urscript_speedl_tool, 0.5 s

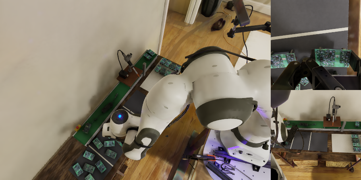R -82 949 215, -6 100 -6, 71 0 -70, 61. Camera 993, 0 86 51, 100 0 0

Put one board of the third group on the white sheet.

speedl(in_tool([0.132, -0.048, -0.039, 0.03, 0.00, 0.33]), a=5)
rq_move(193)
